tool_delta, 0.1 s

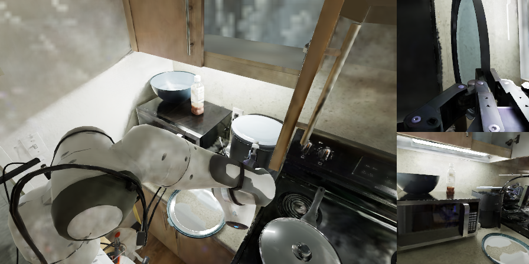R 235 539 620, 35 -12 93, -1 -99 -13, 11. Camera 883, 0 61 80, 100 0 0

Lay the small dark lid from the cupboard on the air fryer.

R493509506494499496489
